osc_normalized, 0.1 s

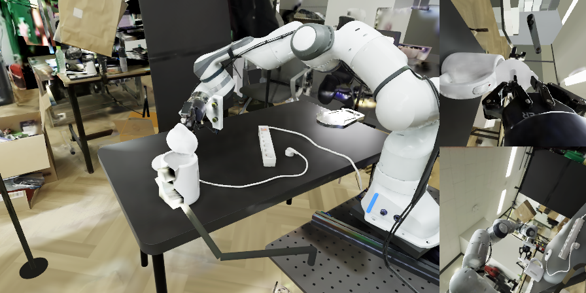R 504 417 233, -70 70 -15, -11 10 99, 42. Camera -342 790 680, 75 -46 -48, -52 -85 0

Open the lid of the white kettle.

[0.000, 0.000, 0.000, 0.000, 0.000, 0.000, 0.96]
